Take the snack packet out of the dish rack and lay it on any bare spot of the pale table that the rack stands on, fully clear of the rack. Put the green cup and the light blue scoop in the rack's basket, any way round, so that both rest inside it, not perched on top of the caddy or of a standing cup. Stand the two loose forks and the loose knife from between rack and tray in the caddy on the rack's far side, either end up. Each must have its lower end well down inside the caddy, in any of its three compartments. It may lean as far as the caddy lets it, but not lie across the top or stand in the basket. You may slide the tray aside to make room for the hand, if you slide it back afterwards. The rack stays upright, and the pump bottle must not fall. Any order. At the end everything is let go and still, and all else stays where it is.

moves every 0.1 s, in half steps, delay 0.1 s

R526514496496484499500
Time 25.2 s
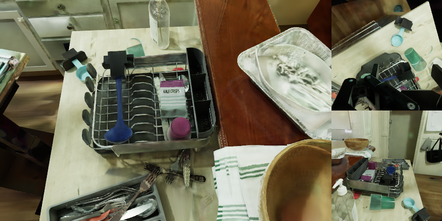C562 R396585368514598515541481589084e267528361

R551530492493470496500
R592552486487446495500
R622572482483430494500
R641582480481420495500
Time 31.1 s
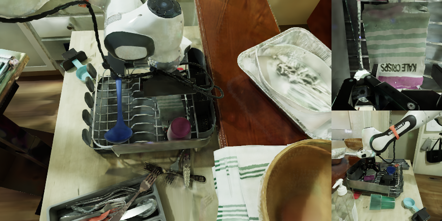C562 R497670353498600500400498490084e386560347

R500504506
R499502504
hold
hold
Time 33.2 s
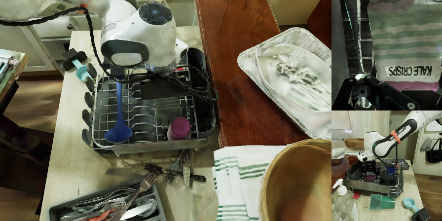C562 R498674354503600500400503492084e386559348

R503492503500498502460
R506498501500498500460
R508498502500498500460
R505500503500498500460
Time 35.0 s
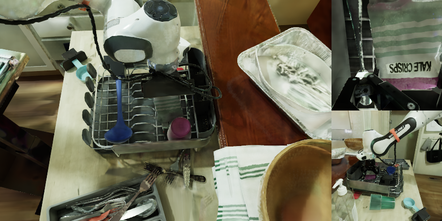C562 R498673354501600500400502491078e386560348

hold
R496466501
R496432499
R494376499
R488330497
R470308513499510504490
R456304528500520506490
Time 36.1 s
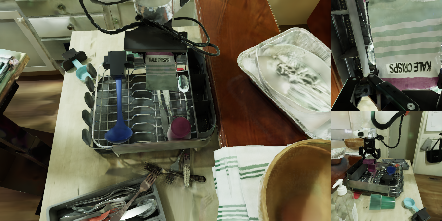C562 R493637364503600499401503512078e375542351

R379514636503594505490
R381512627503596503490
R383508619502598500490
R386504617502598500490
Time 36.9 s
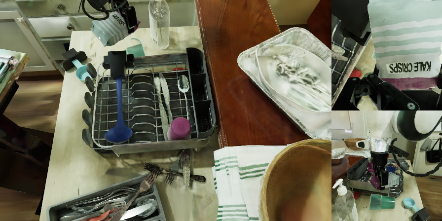C562 R462644407500600498448502585078e360531366

R399542613504588501490
R405572606502578500490
R424614580502558500490
R444644560502540500490
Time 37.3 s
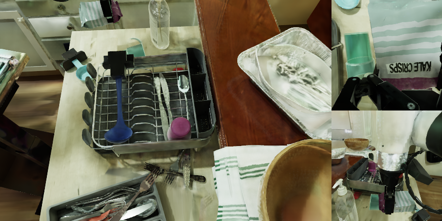C562 R449649424500600499482501598078e356529371

R465662541501524502490
R480668530500516502490
R493636519498512501490
R503604511498510500490
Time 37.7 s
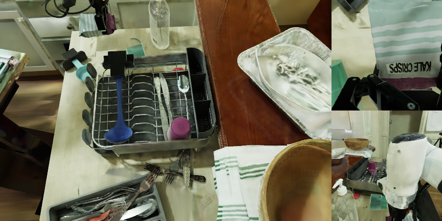C562 R439674434499600501495499600078e362537379

R513570507497508497490
R518552502497508497490
R520530501497506497490
R518514501497506497490
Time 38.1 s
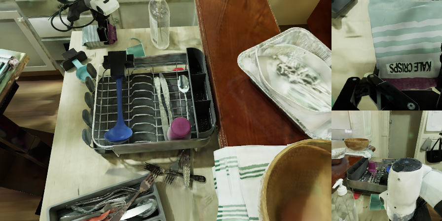C562 R437687435499600502496498600078e367543382

R518504501495506497490
R516502500494506499490
R515504500494506499514
R515504500496506499506
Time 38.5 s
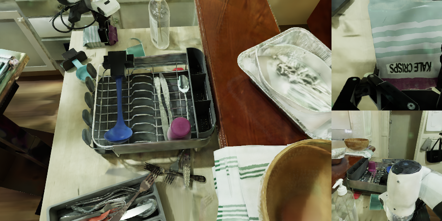C562 R438688435499600502496498600078e368544383

R511504499496504499506
R507504498
hold
hold
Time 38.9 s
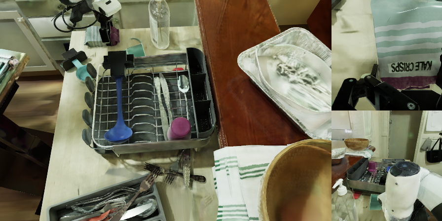C562 R440689435500600501498499600084e368545384

R497496497
R497496497
R496496499
R496496499
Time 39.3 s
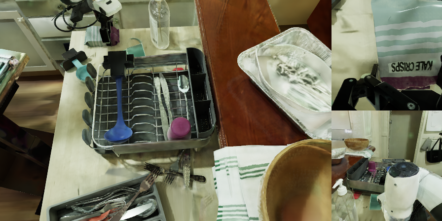C562 R440689435500600500499500600084e368546384

R496496499
R498496500
R498496500
R498496500
R498496500
R498496500
R498496500
R498496500
R498496500
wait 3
R496502499
R496502499
R519504499
R541506500
R566500500
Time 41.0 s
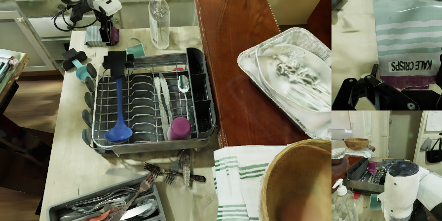C562 R440688435500600500499500600084e368546384

R587498499
R588472502
R582448502
R555408502502500500500
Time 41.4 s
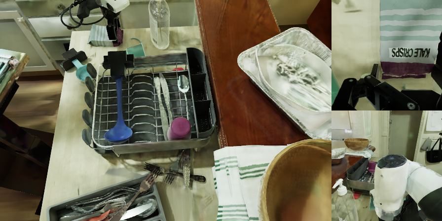C562 R449684434500600499500501600084e370546383

R532374502502502500500
R482376473501520502493
R440388444503538503492
R400434413503556503486
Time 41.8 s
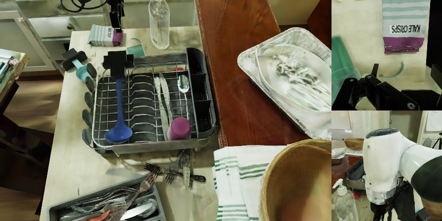C562 R454670434501600498502502600083e367542381

R373472391503568503492
R361498382504574501485
R359506382507576498492
R360506386507578496485
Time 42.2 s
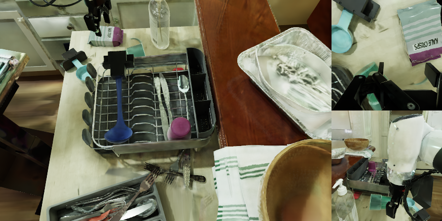C562 R440661420499600496531504595067e356530374

R363500389507578496493
R381496406508568494489
R399492425508558494500
R437490457508540494500
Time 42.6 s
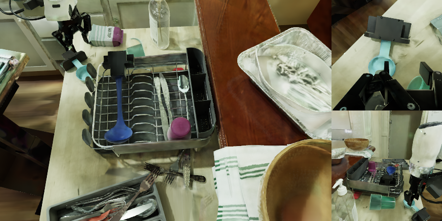C562 R419664400498600497566504575050e342520365

R469490484508524494500
R494490500507514496500
R506494508505508495500
R512496509505506495500
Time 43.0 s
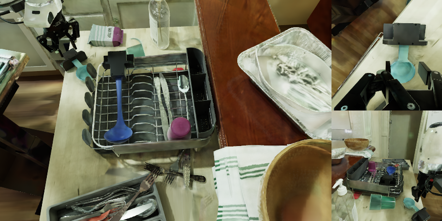C562 R411663395498600497574503567048e335518361

R512498509505506495500
R510498509505504497500
R507500506
R503500505
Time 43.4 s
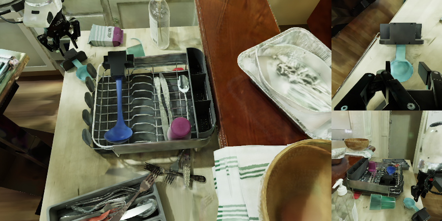C562 R413663396500600499576501565048e335517361

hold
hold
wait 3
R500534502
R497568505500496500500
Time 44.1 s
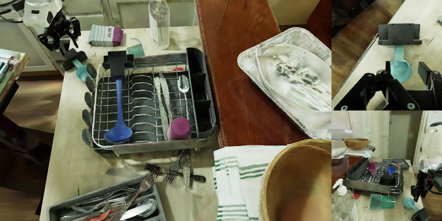C562 R413663397500600500576500565048e336518362

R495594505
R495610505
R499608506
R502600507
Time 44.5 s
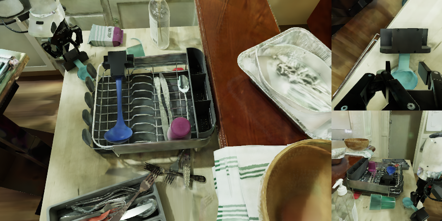C562 R412673396501600500576499565048e342520365

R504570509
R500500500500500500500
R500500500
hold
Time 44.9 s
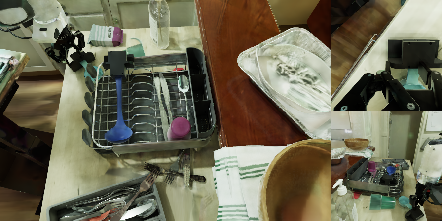C562 R412677397502600501576498565048e346522367

hold
R506482500
R515466498
R538466497499498504500
R557470494498494508500
R547480493498494508500
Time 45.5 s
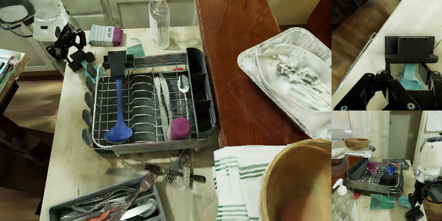C562 R414675397503600501576497565048e345522367

R533492494499496506500
R516502496499498506500
R505508497499498506500
R503508497499500506500
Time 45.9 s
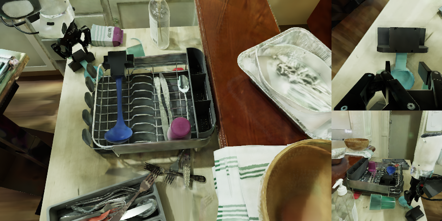C562 R420672396502600501575498566048e345522366

R505508497
R507506498
R504504501
hold
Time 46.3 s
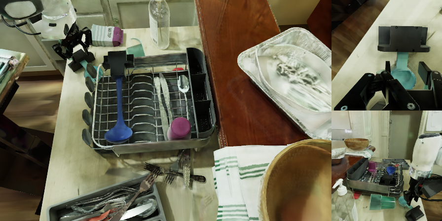C562 R420673396500600500575500566048e346523366

hold
hold
hold
hold
